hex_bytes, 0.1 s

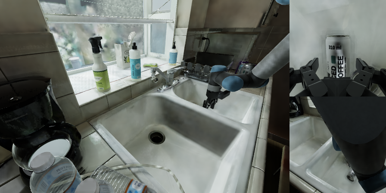R 445 499 650, 5 100 -4, -83 2 -56, 76. Camera 370, 0 51 86, 100 1 0

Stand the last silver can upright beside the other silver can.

80280388C7F58147E31C4
